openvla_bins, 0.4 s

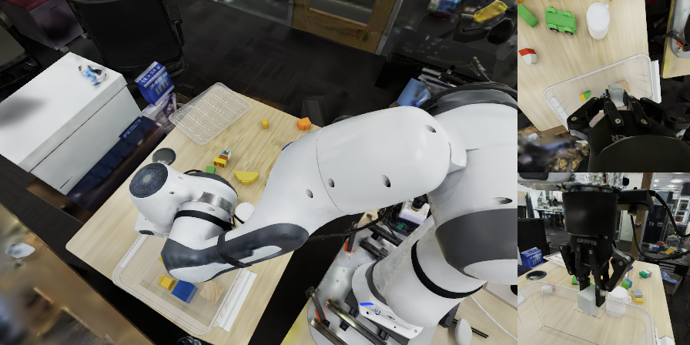R -159 199 738, 7 55 84, 68 59 -44, 32. Camera 939, 0 -51 -86

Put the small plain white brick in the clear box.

133 169 193 126 112 95 0
